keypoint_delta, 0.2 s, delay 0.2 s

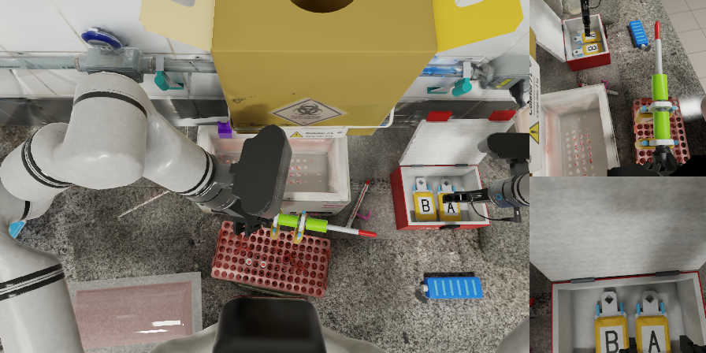R 465 766 174, 1 99 14, 100 0 -2, 56. L -3 549 97, 39 92 -8, -21 0 -98, 8. Camera 845, 0 96 29, 100 0 0

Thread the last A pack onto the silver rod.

R503541503505500499496499498 L500500500502500508498500493
